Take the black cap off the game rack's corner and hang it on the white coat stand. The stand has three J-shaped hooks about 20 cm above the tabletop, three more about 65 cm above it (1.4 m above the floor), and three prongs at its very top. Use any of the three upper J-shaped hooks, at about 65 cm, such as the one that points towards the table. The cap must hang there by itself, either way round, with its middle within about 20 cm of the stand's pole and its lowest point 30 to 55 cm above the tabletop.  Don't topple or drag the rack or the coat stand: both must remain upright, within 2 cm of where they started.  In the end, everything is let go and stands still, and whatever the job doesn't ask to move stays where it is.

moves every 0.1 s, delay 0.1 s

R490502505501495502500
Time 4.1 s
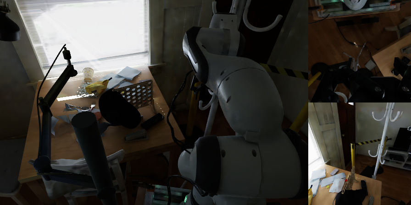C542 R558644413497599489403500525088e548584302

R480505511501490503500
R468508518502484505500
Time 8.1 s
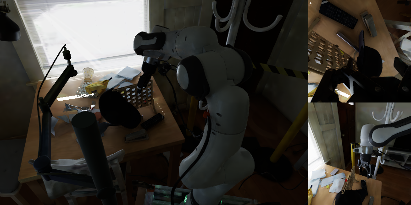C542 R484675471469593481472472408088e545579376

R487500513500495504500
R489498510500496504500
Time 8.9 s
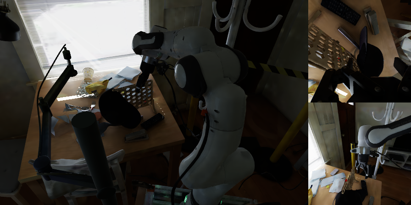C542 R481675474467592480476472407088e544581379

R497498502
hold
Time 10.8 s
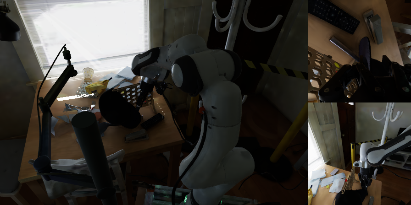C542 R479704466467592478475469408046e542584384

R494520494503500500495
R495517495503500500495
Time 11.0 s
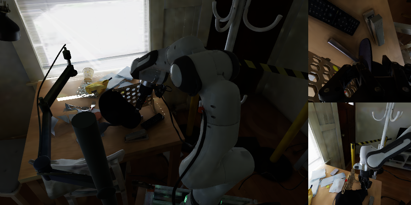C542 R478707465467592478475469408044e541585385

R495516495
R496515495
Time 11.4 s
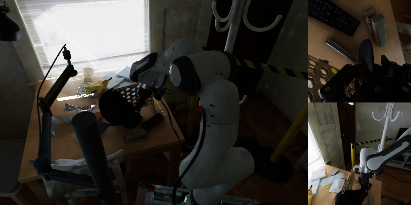C542 R477710464467592478476469408041e541586387

R497511497
R497512496
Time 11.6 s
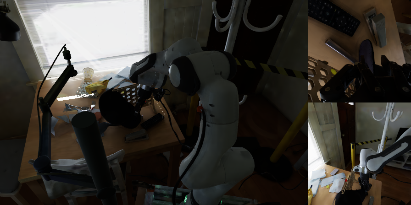C542 R477711464467592478476469408041e541586387

R497513496
R497511496
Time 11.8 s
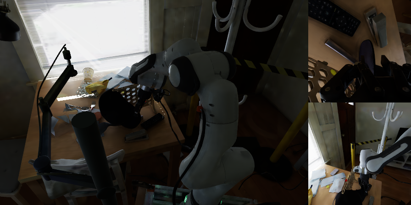C542 R476713464467592478476469408041e540587388

R498508497503501499460
R499505497503501499460
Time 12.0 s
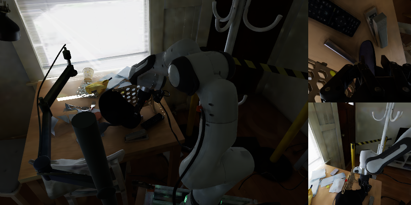C542 R476714464467592478476469408038e540587388

R500503497503501499463
R500503497503501499473
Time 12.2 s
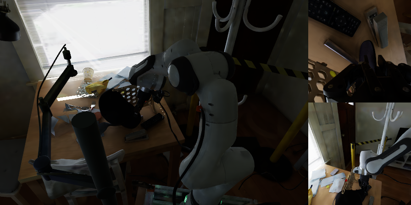C542 R476714464467592478476469408017e540587388

R500503497502501499483
R500502496502501499493
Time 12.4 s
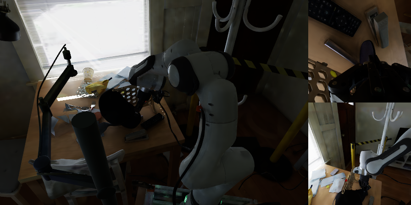C542 R476714464467592479475470408003e540587388

R501501496
R502500496
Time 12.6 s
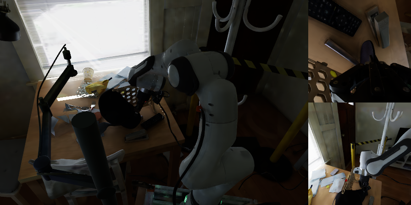C542 R476715464467592480475471407002e540587388

R502500497
R502500497
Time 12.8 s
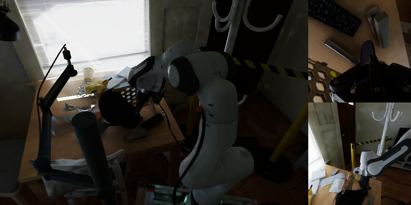C542 R476715464467592481475472407002e540587387

R502500498
R502500499
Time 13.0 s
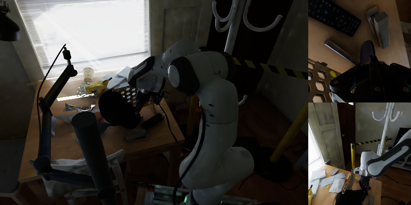C542 R476715463467592481475472407002e540586387

hold
hold
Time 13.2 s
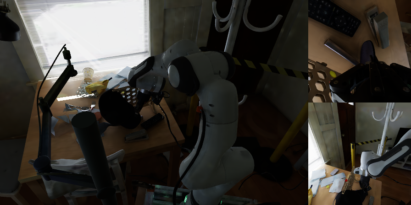C542 R476715463467592481474472408002e540586387

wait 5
R501493499
R500486498
R498475495
R495465492
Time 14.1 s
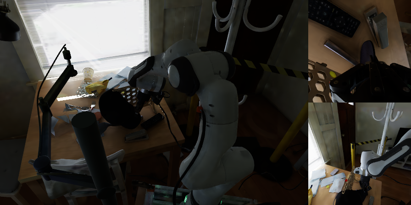C542 R476713463467592480474471408002e540586386

R493449485
R491438479
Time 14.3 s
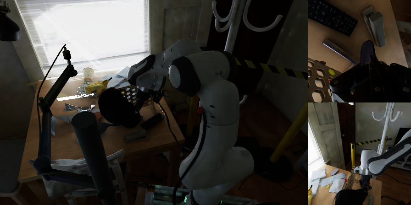C542 R475709462467592480473470408002e540584383

R491429472502499500498
R493425468503500500498
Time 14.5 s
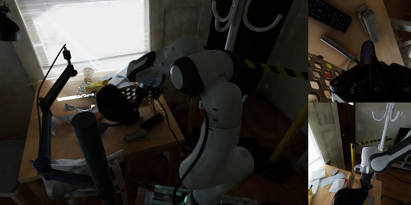C542 R473699459466592480473470408002e542581377

R498423468505501499498
R502422469506503499498
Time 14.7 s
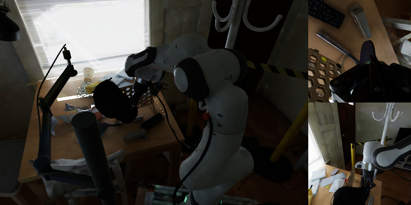C542 R472689454466592481473471408002e544577369

R509423473508505498498
R515424476509506498498
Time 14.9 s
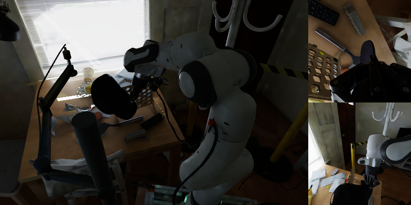C542 R473677451466593484470473408002e547574360

R514447483507504498498
R510469490505502498498
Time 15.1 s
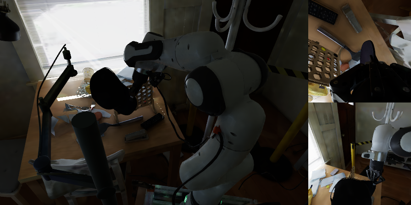C542 R474667447465593489467477408002e549573352

R507489496503500498498
R504500502
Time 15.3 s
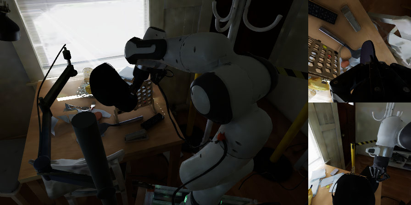C542 R476663445465593491466478408002e551572348

R502502504
R501500506
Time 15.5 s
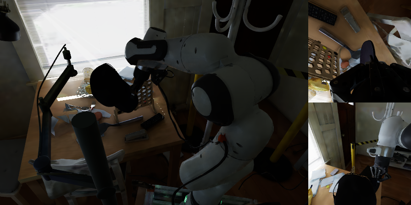C542 R476664445466593490466478408002e551572347

R499498507
R498498506
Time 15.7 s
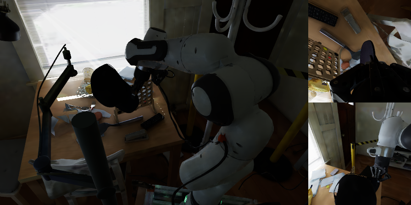C542 R477664445466594491466479408002e551572347

R496497505
R496497505
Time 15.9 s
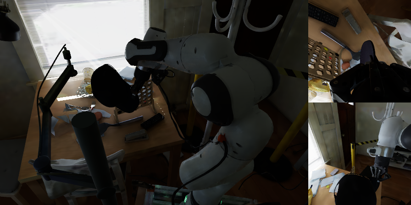C542 R477664445467594491466480408002e551572347

R497498504
R498500503
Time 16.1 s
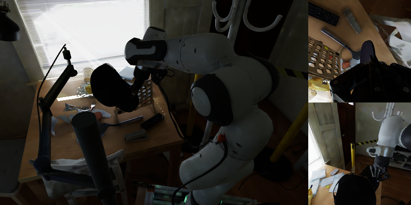C542 R476663446467594492467480408002e550572347

R499501502
hold
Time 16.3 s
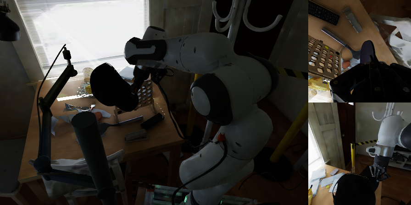C542 R476664446467594492467480408002e550572348

hold
hold
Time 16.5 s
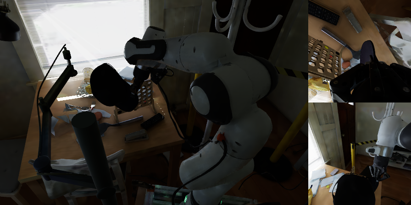C542 R476664447467594491467480408002e550572348

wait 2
R512486494503503500498
R525473489506506499498
R539457482509509499498
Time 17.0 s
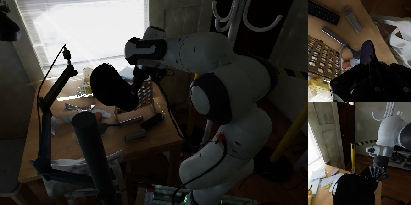C542 R477662447467594493466481408002e551572346

R550447473511512499498
R557443465512513499498
